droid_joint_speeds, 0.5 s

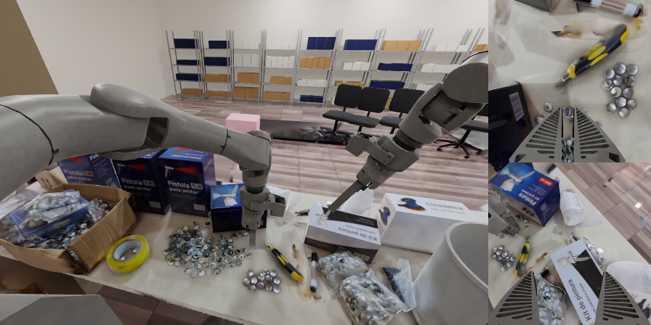R joints 3 -82 -80 -119 80 -76 14, 246 -292 223, 26 22 -94, 64 -77 0, 119. L joints -5 9 113 -83 -45 58 -42, 230 -11 39, 0 0 -100, -100 10 0, 19. Base. Camera -229 25 635, 86 -1 -51, 0 -100 1

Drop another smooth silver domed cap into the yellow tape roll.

[0.00, 0.00, 0.00, 0.00, 0.00, 0.00, 0.00, 0.01, -0.20, 0.51, 0.04, -0.50, -0.06, 0.04, 0.06, 0.88, 0.000, 0.000, 0.000]
